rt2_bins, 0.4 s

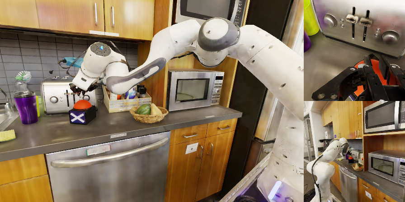R 790 441 308, 76 9 -65, 9 -100 -3, 20. Camera -36 607 500, 76 -59 -28, -60 -80 4

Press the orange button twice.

0 115 121 150 128 127 128 27
